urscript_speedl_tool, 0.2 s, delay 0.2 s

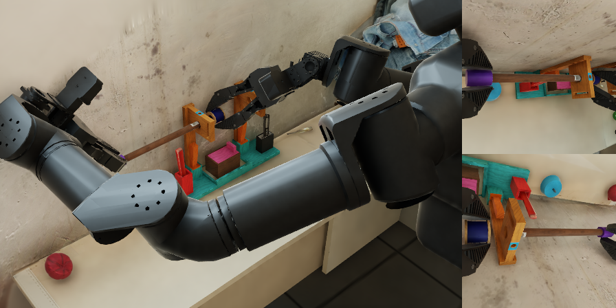R -32 726 1075, -78 61 12, -47 -70 53, 32. L -227 715 906, 38 78 50, 65 16 -74, 23. Camera 904, 0 61 79, 100 0 0

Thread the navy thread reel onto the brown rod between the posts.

speedl(in_tool([-0.003, -0.001, 0.000, 0.00, 0.00, 0.00]), a=5) # right
rq_move(226) # right
speedl(in_tool([0.001, 0.000, 0.000, 0.00, 0.00, 0.00]), a=5) # left
rq_move(250) # left
